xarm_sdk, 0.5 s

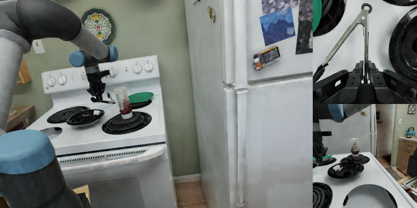R 751 -27 77, -1 0 -100, -82 57 1, 8. Camera -404 -271 420, 93 -6 -35, -12 -98 -14
arm.set_servo_cartesian([751.0, -26.6, 76.8, 179.4, -0.1, -125.1])
arm.set_gripper_position(84)

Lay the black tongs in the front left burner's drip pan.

arm.set_servo_cartesian([753.3, -27.2, 81.7, 179.8, 0.1, -125.1])
arm.set_gripper_position(0)
